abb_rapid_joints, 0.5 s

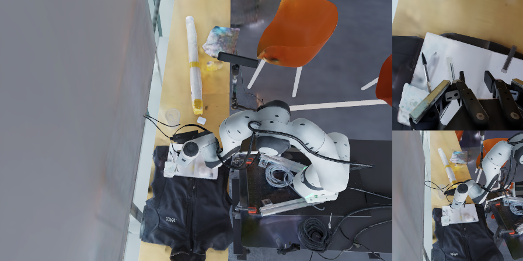R joints -10 47 -2 -106 -45 155 -77, 623 -160 79, 8 -35 -93, -96 -28 2, 39. Camera 528 464 1590, 4 -45 -89, -100 -9 0
MoveAbsJ [-10.0,46.8,-1.8,-105.7,-44.7,155.5,-77.2], vmax, fine, tool0;
g_MoveTo 39.1;

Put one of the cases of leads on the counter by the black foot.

MoveAbsJ [-11.8,48.6,1.0,-102.5,-44.2,156.0,-83.1], vmax, fine, tool0;
g_MoveTo 38.7;
